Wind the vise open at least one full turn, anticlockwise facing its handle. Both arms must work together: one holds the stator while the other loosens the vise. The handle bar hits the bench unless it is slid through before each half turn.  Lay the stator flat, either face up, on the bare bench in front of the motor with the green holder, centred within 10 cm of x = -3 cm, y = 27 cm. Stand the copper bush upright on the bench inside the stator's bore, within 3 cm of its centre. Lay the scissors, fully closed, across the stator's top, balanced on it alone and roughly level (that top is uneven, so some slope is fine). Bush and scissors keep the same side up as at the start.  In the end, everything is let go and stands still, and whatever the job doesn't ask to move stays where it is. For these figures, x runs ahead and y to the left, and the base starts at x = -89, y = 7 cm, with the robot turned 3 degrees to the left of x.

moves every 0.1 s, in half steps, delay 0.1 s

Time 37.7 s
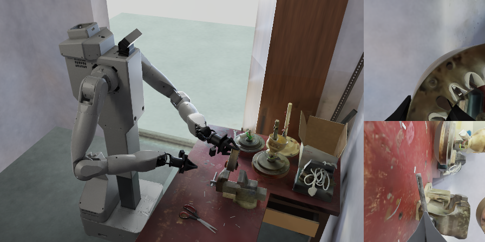C534 R525823603596528498528404500000e372790567 L573763566576512436490599507034e497772703 E500542

L513486559514506525490
L509498560515508527490
L503512560517508526490
L499528561518508530490
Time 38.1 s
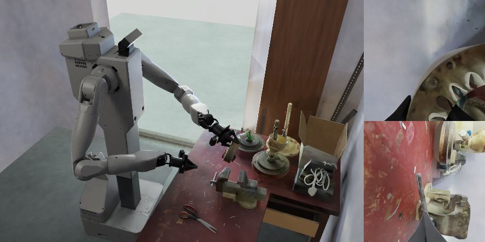C534 R525823603596528498528404500000e372790567 L573761578568532434474595519034e503767715 E500542

L500540565519508532490
L501544567519508532490
L502542571521508531490
L502538571519506532490
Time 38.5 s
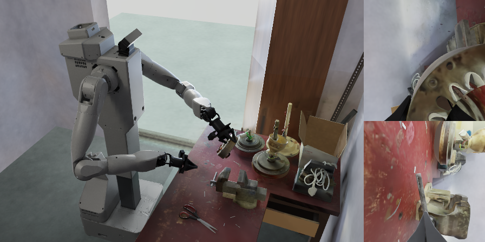C534 R525823603596528498528404500000e372790567 L571767587558548434461587530034e505765723 E500542

L502536571519506534490
L499536570519508534490
L496540571520508536490
L492544574521508538490
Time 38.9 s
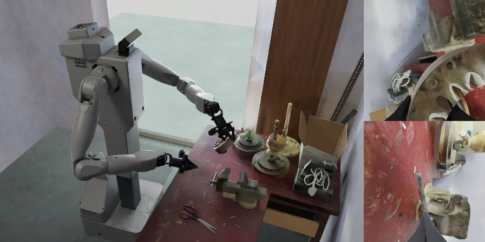C534 R525823603596528498528404500000e372790567 L571772598546563438450577541034e507762730 E500542

L489552577521508539490
L488556580523508539490
L490558579523506539490
L488560580521506539490e498498526
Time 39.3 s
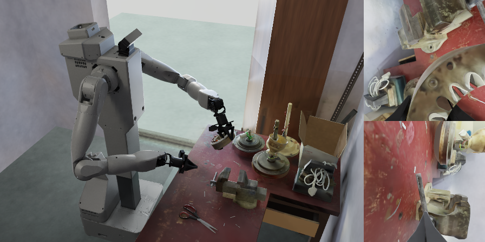C534 R525823603596528498528404500000e372790567 L569778608532575443442564551034e508759736 E500542

L485562578521506539490e495502525
L478566576522506541490
L472572576522506541490
L466574578520506542490
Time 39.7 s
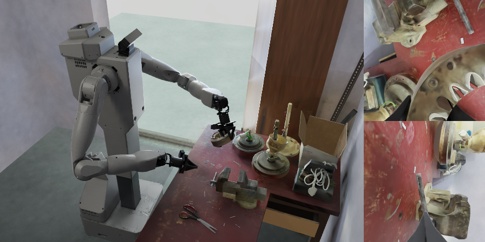C534 R525823603596528498528404500000e372790567 L570785618521583449437551559034e508759740 E500542

L466576576519506540490
L464580577521506539490
L462582577521506539490
L458578577519506540490
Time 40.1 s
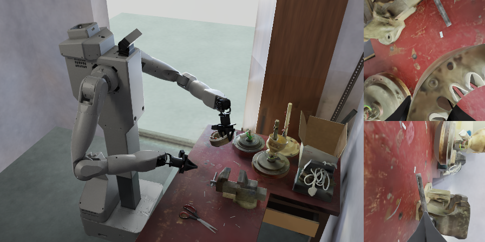C534 R525823603596528498528404500000e372790567 L570793626511588454435541564034e508759743 E500542

L455578575519506540490
L454576574519506540490
L454578574519506540490
L451576575519506540490
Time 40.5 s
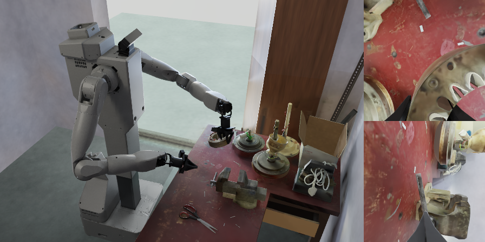C534 R525823603596528498528404500000e372790567 L568803633503591459434532567034e506760745 E500542

L453556563515504535490
L453552563515502535490
L453550562515504535490
L453550562515504535490
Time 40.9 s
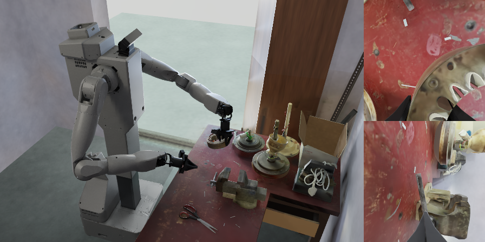C534 R525823603596528498528404500000e372790567 L567810637498592462433527569034e505761746 E500542

L453542557515504533490
L451542556515504535490
L451540556515504535490
L452536553515502533490
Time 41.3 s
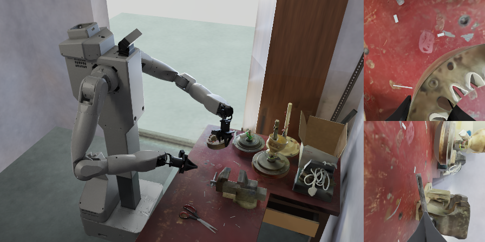C534 R525823603596528498528404500000e372790567 L567814640495593464433524570034e504762747 E500542

L451534551513502534490
L450536552513504534490
L450538554515504533490
L451536556515504533490
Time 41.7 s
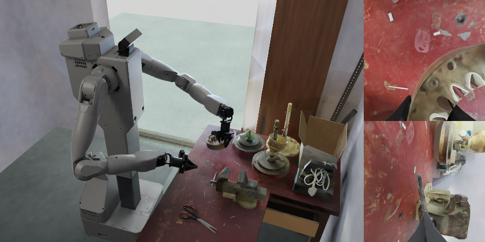C534 R525823603596528498528404500000e372790567 L567817642493593464433522571034e504762747 E500542

L450530552515504533490
L453526549514502531490
L452522547514502531490
L453520544512502530490
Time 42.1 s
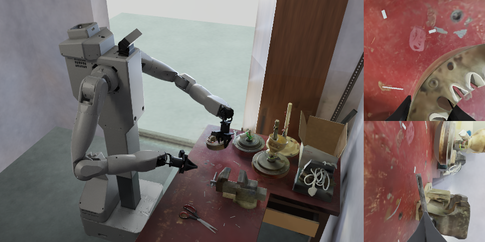C534 R525823603596528498528404500000e372790567 L566818643492593465433521571034e504763747 E500542

L453520544512502530490
L453520544512502530490
L458518539512502525490
L470512531510502518490
L481506521508504512490
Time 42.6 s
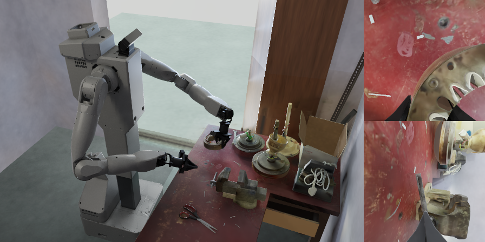C534 R525823603596528498528404500000e372790567 L562821646483593468432512572034e503763747 E500542

L487500513505502509490
L492498507
L495496504
L496496499
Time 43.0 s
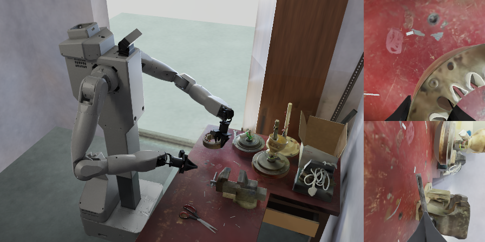C534 R525823603596528498528404500000e372790567 L561821648480593470432509572034e503763748 E500542

L496496499
hold
hold
L497512499503502503490
L496524499505504509490
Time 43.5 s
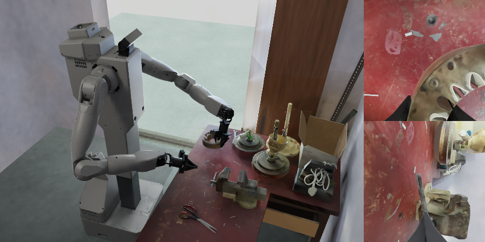C534 R525823603596528498528404500000e372790567 L561821649479593471432507573034e503763747 E500542

L497534497507504510490
L494538496507504510490
L489538497507504510490
L489536499508504512490
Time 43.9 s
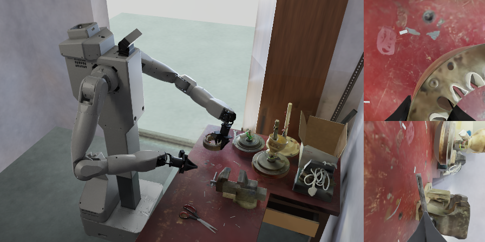C534 R525823603596528498528404500000e372790567 L561826648473593474433501574034e504764743 E500542

L492532501507504510490e510492478
L494530502507504508490e511490482
L496522501504502507490
L499520503504502507490
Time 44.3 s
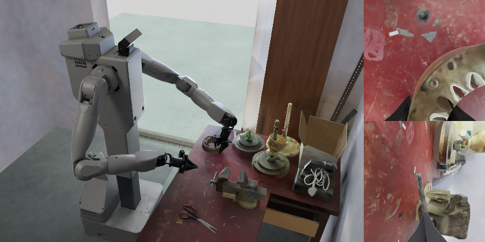C534 R525823603596528498528404500000e372790567 L560832648467592478435495576034e505763739 E500542

L495522504506502504490
L491524505506502504490
L489526506
L492528507e503494497
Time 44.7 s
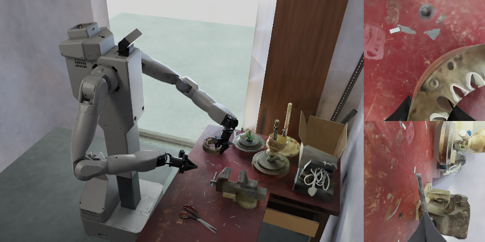C534 R525823603596528498528404500000e372790567 L560834648466592478435494576034e506763736 E500542

L492522507e505492503
L492518509
L497516511
L501514510
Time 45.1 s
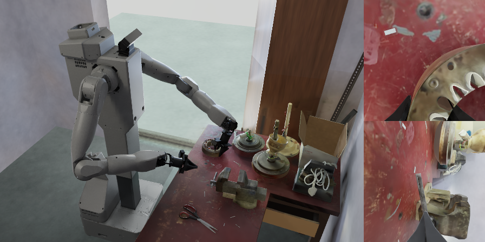C534 R525823603596528498528404500000e372790567 L559837647465591479435493576034e506763736 E500542

L497518509
L494520506
L491518505
L492518507
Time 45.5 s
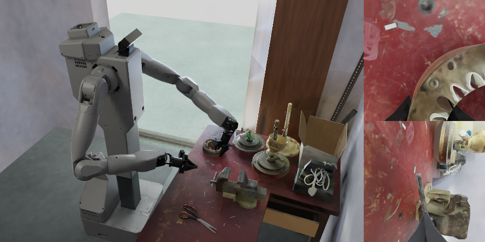C534 R525823603596528498528404500000e372790567 L560838648465591478435493576034e506763735 E500542

L492518509
L493518511
L493518511
L491518511
L492516509
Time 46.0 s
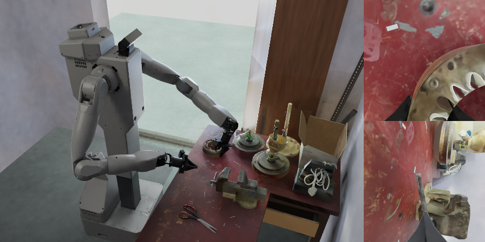C534 R525823603596528498528404500000e372790567 L560838647465591479435493576034e506763735 E500542

L492516509
L492514509
L494514508
L494516508
L494518506
L494522506
L496524506
L494524506
L494522506
L494522506
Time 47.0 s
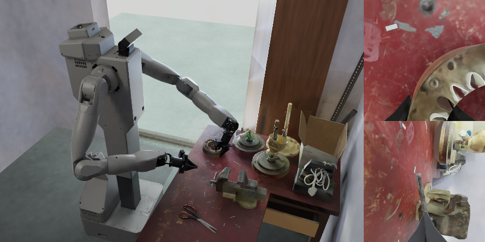C534 R525823603596528498528404500000e371791568 L560838647465591480436492576034e506763734 E500542

L494522506
L494522506
L494520506
L493518504
L497514503
R496498489514508498540 L497508503500500500519
R493496477528516497540 L499502503500500500519
R487496473535518497534 L497502503500500500517
R481508485535516499514 L497508505
R479510488534516500500 L500492506
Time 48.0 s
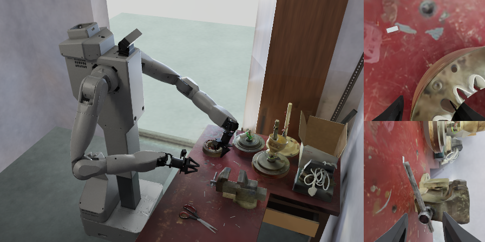C534 R525819596597525492523405481040e369792571 L560838647464591479436492576051e506763734 E500542

R482506485535516499500 L500474506
R486500482535516497500 L500454506
R483500480535518497500 L504444507
R482504485535518497500 L507438510501496497500e519464532
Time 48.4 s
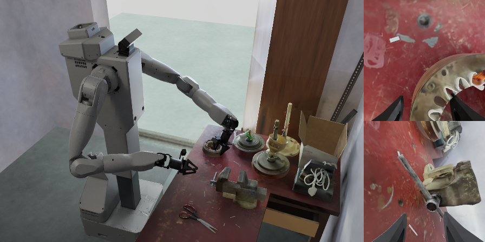C534 R523819590596526486516413453042e364795580 L559829645463591479436492577051e508760736 E500542

R482504485535516497500 L507442517e519462534
R484504484535516497500 L514444536503492497500
R485500480535518497500 L517446547503486497500
R486500482531516498500 L518466568503480497500
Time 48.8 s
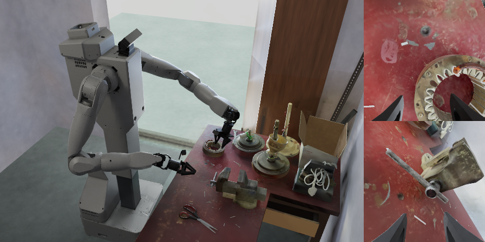C534 R521819586594527481509425435042e361797587 L561816647465591477434493574051e510754742 E500542

R487502485529514499500 L519484580503476497500
R488504489523512499500 L515498573503480497500
R489502487520512498500 L512506576504480499500e487480569
R489502485525514498500 L514504577504476499500e485478572
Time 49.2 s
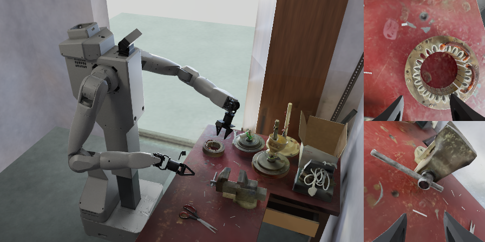C534 R519817582593529477500437422042e360799595 L564809658469591472424494564051e509751754 E500542

R488504483523512499500 L514502575503478497500
R488504483523514499500 L524496581503476495500
R488504481523514501500 L523498583503474497500
R488504481521514500500 L516504575504478499500
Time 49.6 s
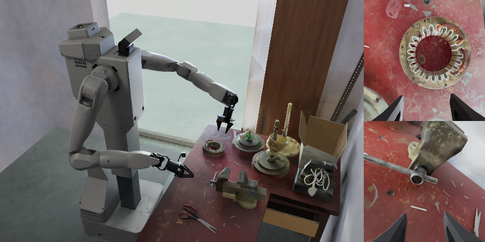C534 R518817577591531473491450414042e360801601 L568806670475591468415495552051e507748765 E500542

R489502480521514500500 L518512576504478499500
R486504477525516500500 L523514577504474499500
R487504479521514500500 L521514571504476499500
R489504478521514500500 L530518572504476499500
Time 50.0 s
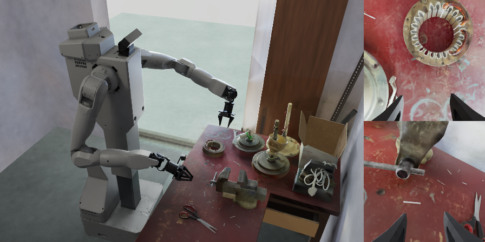C534 R516816571588535468481463409042e361802608 L572805682481592465408495538051e503746774 E500542

R486506471523518501500 L534520573503474497500
R487504473519516500500 L532522565504478499500
R490502474519516500500 L533528569506478498500
R488502464519520500500 L544530570506474498500
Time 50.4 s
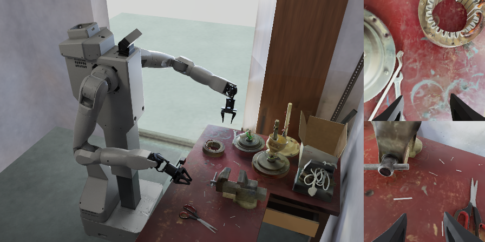C534 R513817565584541464471478407042e364804615 L580806694488592462403497522051e500745779 E500542

R488502464517520501500 L537530562504478499500
R492500463517518501500 L539532563504478499500
R490500455518520503500 L544534564504476499500
R490500455513520502500 L540534559504478499500
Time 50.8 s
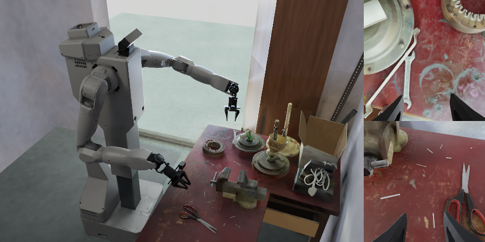C534 R510818555577547457457488410042e369805621 L589809703495592461400498507051e499745780 E500542

R492500456513520502500 L541534556504478499500
R490504455516522503500 L539534555504478499500
R493506458516520503500 L538532553504480499500
R498500475509512501500e517502493 L519528534503488501500e496516493
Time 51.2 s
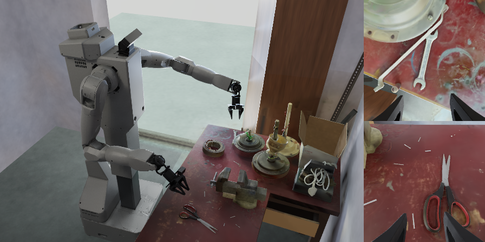C534 R507817545569552450444494417042e375806624 L598812714502592461400499492051e499746780 E500542

R500502485506508500500e508502485 L514526525503490501500e497518490
R495504478505508503500 L512528524504490501500
R492506475506510504500 L512530524504490501500
R498502482507508502500 L510528526504492499500
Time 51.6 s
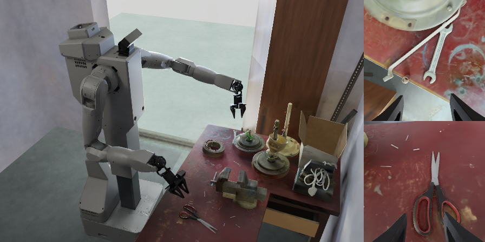C534 R506818541566554448440496420042e378806623 L601813716505592461401499486051e500747779 E500542

R501500489506506500500e506500487 L508524525504492501500
R499502492504504501500e498500482 L507520521504494501500
R496504487503504501500 L508518518504494499500
R494504487 L507518517
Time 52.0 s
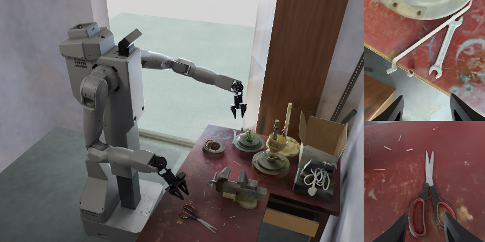C534 R506817538563556447436499423042e380806622 L604815720506592462402499482051e500748778 E500542

R498506492504504501500 L507518517502494499500
R498506494 L503518516
R501504497e496500482 L499516511
R501502502e492500482 L497516509
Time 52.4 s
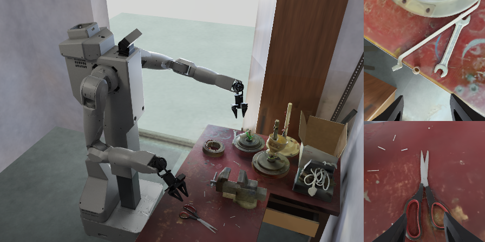C534 R506817536562557446434500425042e381806622 L605815721508592462402500479051e500748777 E500542

L496516508
L496516508
R501504504 L496512506
R501504504 L497508505
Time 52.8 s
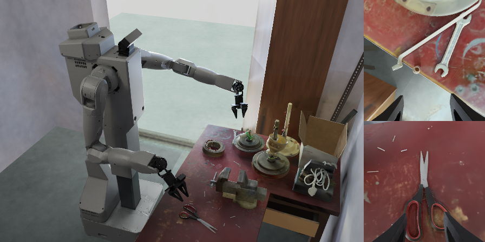C534 R506817536562557446434500425042e381806620 L605816722508592462402500479051e500748777 E500542

L499504504
hold
hold
hold
R508526491510502511500 L513524494500500500477
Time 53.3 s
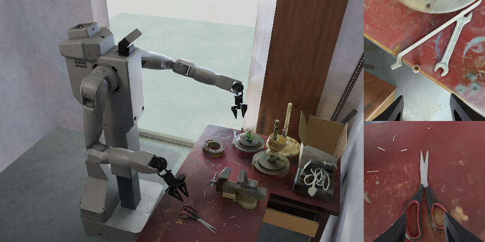C534 R506817536562557446434500425042e382806620 L605817722508592462402500479051e500749776 E500542

R518552484520502523500 L525550486500500500477
R529558478523502524500 L524562477501500502487
R533538477518504517500 L517550467
R522528483513502513500 L513532475
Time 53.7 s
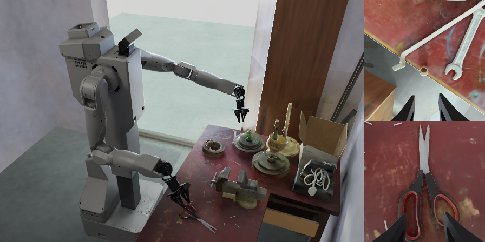C534 R510829535551573455433502426042e388806614 L608829721507593464402498478026e503752769 E500542

R506530479506500511500e481490403 L513520481
R496536474501500510500e483490434 L510518486
R496526482 L506518492
R501518496 L502518493
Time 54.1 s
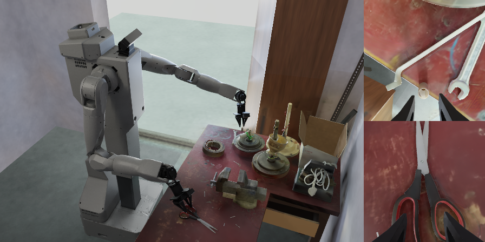C534 R510834531547577457433500426042e388805602 L610832718507593463402499478026e504754763 E500542

R504516505 L501516491
R501512502e483492466 L500516487
R500510500e480490458 L501510489
R497506490 L501510491
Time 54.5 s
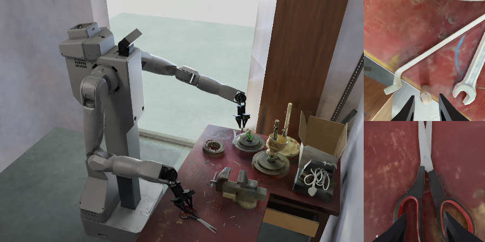C534 R512837534548577459433502425042e387804600 L611835717507593463402499478026e505755760 E500542

R491510484 L502512493
R495514497e486492471 L502514493
R498510501e487492473 L500506494
R494504496 L500500494
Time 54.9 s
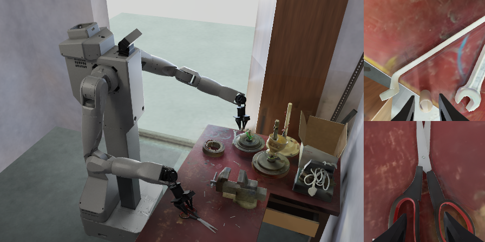C534 R512839534549577458434501425042e384803594 L611838716507593463403499478026e505755758 E500542

R493502490
hold
hold
hold
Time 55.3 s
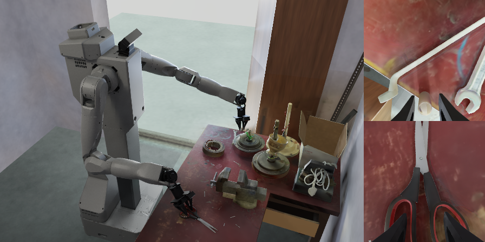C534 R511838531548577457433500426042e384802592 L611838716507593463403499478026e505756758 E500542

hold
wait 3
R502504499
R506508498
R504508501
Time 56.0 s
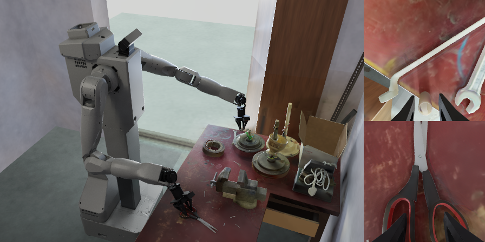C534 R511839531547577457433500426042e383802592 L611838716507593463402499478026e505756758 E500542

R500500500
R500500500
hold
R504498499
R502498499499500498465 L500500500500500500481
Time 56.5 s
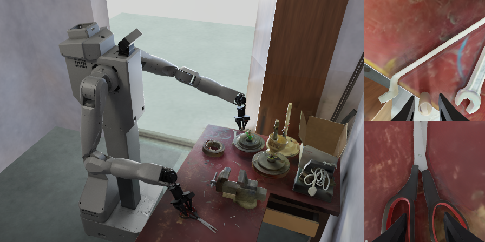C534 R511839531547577457433500426042e383802592 L611838716507593463402499478026e505756758 E500542

R502498499500500500465 L500500500500500500481
R502498499500500500479 L500500500500500500491
R502498499500500500491e494494483
R499500498500500500491e493494483
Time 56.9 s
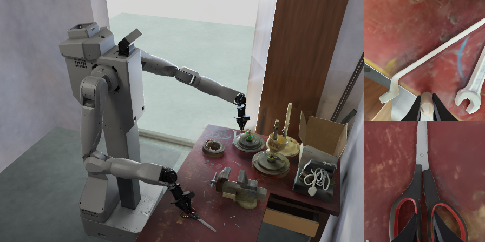C534 R511839532548577457433500426018e383802592 L611838716507593463402499478013e505755758 E500542

R500500500500498500491
hold
hold
R501486502 L500492500
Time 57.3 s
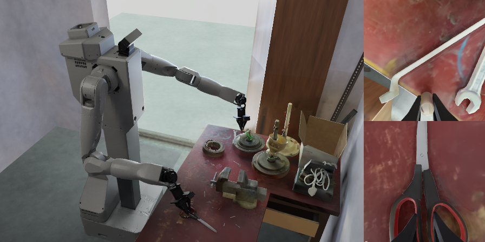C534 R511839531547577457433499426018e383802591 L611838716507593463402499478013e505755758 E500542

R500472500 L501482502
R501448502494500494490 L501470502
R504424499489502487490e475490474 L499464511
R501448497493500490490e475488468 L503474516
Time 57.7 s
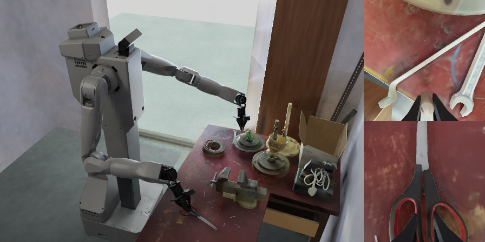C534 R511834532549575456433500426018e382802590 L610835714507593463402499479013e505755759 E500542

R496444495488496489490 L502468518
R497426497484496484490 L499458515
R499416521486482483490 L493444519
R503422535489468487490e440460425 L496436527499500498490
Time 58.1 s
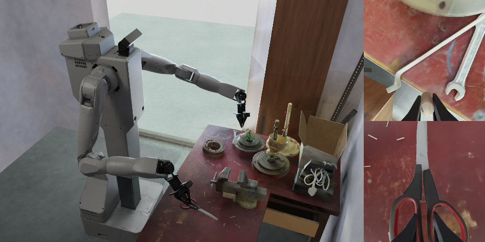C534 R512819535559566454437502422018e375798583 L609827717507593463402499479013e504752766 E500542

R496438533491464492490e438446400 L485436519499506498490
R496446533492460496490e443436394 L474442510502508499490
R498452539494458496490e452434398 L456456489502514499490
R498458540495460497490e460430403 L445470472500520500490
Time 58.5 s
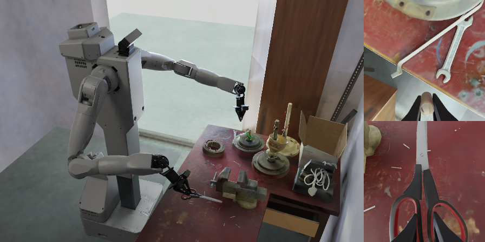C534 R512810542571562467458501409018e367791570 L605815717506593463401500485013e502748774 E500542

R498474526497474499490 L458484480500514500490
R499478521497476499490 L453500479501514502490
R502476531497470499490e486440431 L445502472501518502490
R500478527497476499490e489440432 L452500474501516502490
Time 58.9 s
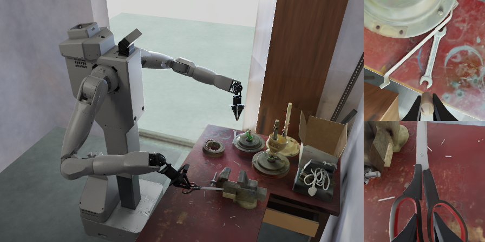C534 R512807548576562480474501403018e363782559 L597813712502592462400500495013e499747779 E500542

R500476521496474499490e494436430 L454496469500518500490
R504476526496470499490 L448496462500520500490
R504480520497476499490 L455496472502516499490
R507478521497476499490 L454500469502516499490
